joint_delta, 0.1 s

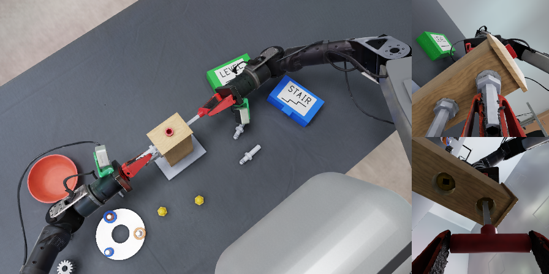R joints 10 136 -94 -89 49 -63, 443 -121 174, 0 100 2, -51 -1 86, 64. L joints -11 142 -98 88 -47 -110, 440 71 170, 0 -100 3, -60 3 80, 13. Camera 222 61 919, 21 -17 -96, -63 -77 0

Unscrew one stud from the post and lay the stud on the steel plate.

R500500500501500500485 L498494504495497501487
